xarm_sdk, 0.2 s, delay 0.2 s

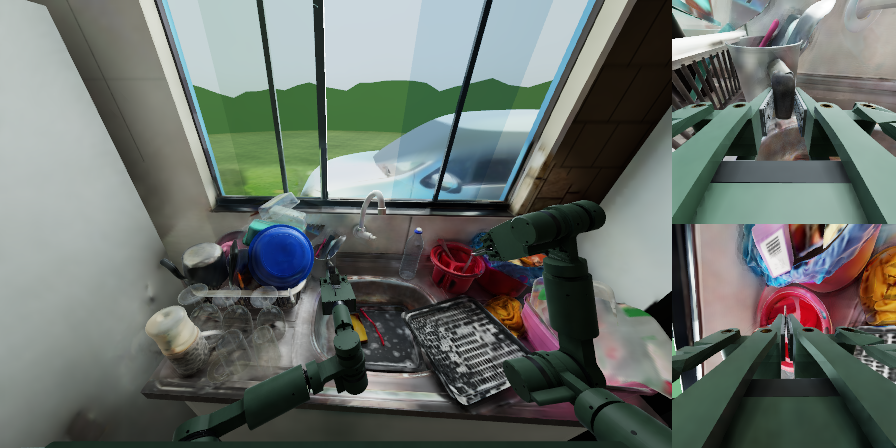R 650 -476 182, 64 -11 -76, -77 -20 -61, 2. L 668 16 69, 93 11 -35, 12 -99 0, 23. Base. Camera 104 0 631, 85 0 -53, 0 -100 0
right.set_servo_cartesian([649.9, -475.6, 181.7, -141.3, -12.0, -85.0])
right.set_gripper_position(21)
left.set_servo_cartesian([667.9, 15.7, 68.6, 179.3, -69.8, 7.6])
left.set_gripper_position(231)
base.move(0.0, 0.0, 0.0)

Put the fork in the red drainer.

right.set_servo_cartesian([651.4, -474.1, 167.9, -141.3, -12.1, -85.0])
right.set_gripper_position(339)
left.set_servo_cartesian([667.8, 15.8, 68.6, 179.3, -69.8, 7.6])
left.set_gripper_position(186)
